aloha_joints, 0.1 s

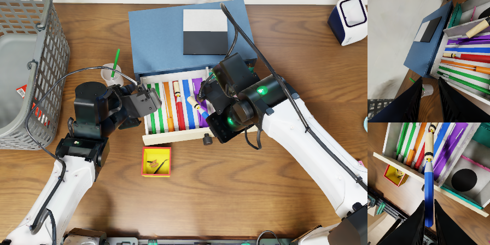R joints 31 95 81 -64 -10 -3, 278 -44 165, 8 25 -96, 60 -79 -15, 15. L joints -8 74 38 4 18 57, 369 149 179, 76 -41 -50, -65 -43 -63, 30. Camera 33 39 898, 33 0 -94, 0 -100 0
[-0.138, 1.290, 0.667, 0.072, 0.318, 0.997, 0.31, 0.533, 1.658, 1.407, -1.108, -0.183, -0.048, 0.16]

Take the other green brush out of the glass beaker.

[-0.004, 1.510, 0.858, 0.027, 0.383, 0.672, 0.31, 0.680, 1.862, 1.591, -1.049, 0.091, 0.457, 0.00]
